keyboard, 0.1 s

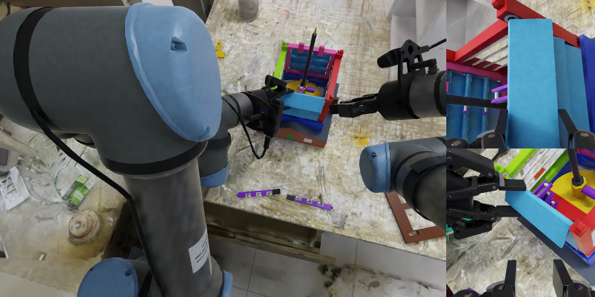R 190 599 350, -56 74 38, 81 39 44, 30. L 84 679 433, 68 57 46, -20 75 -62, 39. Camera 885, -12 91 40, 99 13 0

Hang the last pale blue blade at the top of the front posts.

R> x1 L> d1 x39
